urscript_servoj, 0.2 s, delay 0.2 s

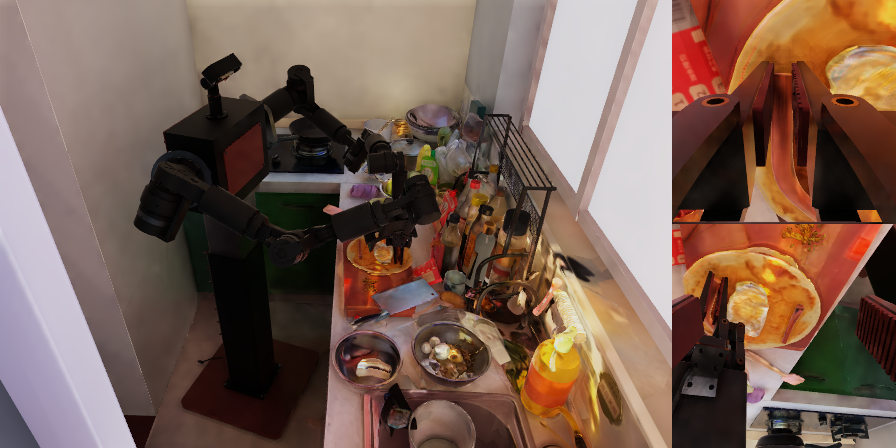R joints -22 71 88 -51 62 118 91, 511 -84 197, -28 41 -87, -83 -56 0, 85. L joints 7 96 -46 -45 -53 99 22, 530 49 57, 7 -1 -100, -100 -7 -7, 10. Camera 781 -1239 1084, -28 77 -56, 94 35 0
servoj([-0.3895, 1.2362, 1.5276, -0.8862, 1.0791, 2.0584, 1.5949]) # right
rq_move(2) # right
servoj([0.1165, 1.6800, -0.8070, -0.7835, -0.9252, 1.7210, 0.3863]) # left
rq_move(224) # left

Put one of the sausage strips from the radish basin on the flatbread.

servoj([-0.3922, 1.2398, 1.5255, -0.8941, 1.0787, 2.0577, 1.5998]) # right
rq_move(1) # right
servoj([0.0893, 1.6449, -0.7795, -0.8209, -0.9820, 1.7469, 0.3564]) # left
rq_move(180) # left
